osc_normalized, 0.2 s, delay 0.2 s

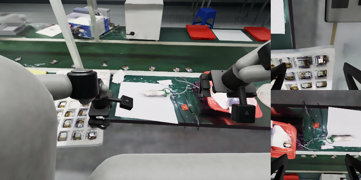R 350 -198 259, 33 -2 -94, 4 100 0, 89. L 348 176 132, 0 0 -100, -100 2 0, 89. Base. Camera 63 60 580, 69 0 -72, -1 -100 0

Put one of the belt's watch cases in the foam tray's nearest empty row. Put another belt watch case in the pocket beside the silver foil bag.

[0.000, 0.000, 0.000, 0.000, 0.000, 0.000, -0.98, 0.000, 0.000, 0.000, 0.000, 0.000, 0.000, -0.99, 0.061, 0.010, 0.000]
